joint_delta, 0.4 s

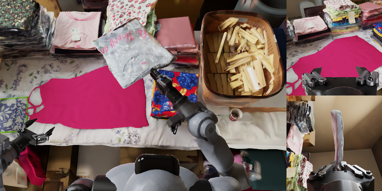R joints -42 64 11 138 -48 -9 -47, 473 15 457, 76 65 7, -2 -8 100, 13. L joints 133 -53 -111 -123 -51 33 50, 291 452 277, 75 -30 -58, -37 -93 0, 90. Camera -14 29 1248, 42 1 -91, 3 -100 1

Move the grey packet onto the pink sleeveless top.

R481494298356447421687487
